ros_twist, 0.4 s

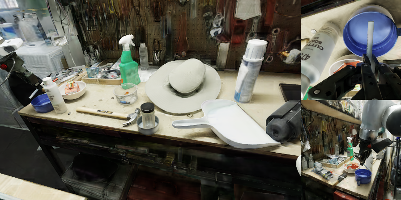R 436 73 110, 25 -25 -94, 33 93 -16, 8. Camera -53 -614 453, 79 26 -56, 27 -96 -6

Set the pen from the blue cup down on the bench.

twist: {linear: {x: 0.001, y: 0.000, z: 0.001}, angular: {x: 0.00, y: 0.00, z: 0.00}}
gripper: {position: 0.000}
